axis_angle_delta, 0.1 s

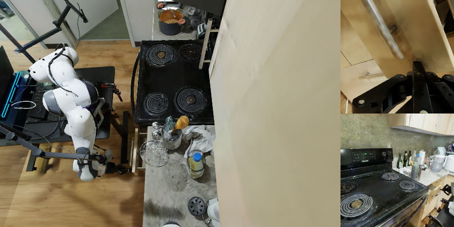R 316 -508 -128, 86 -9 -49, 38 -52 77, 0. Camera 572 -733 1117, 3 44 -90, 100 -9 -1

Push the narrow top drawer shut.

position: 5.8 -0.6 -1.1; rotation: -0.37 -0.88 0.29 15.4; gripper: 0.0
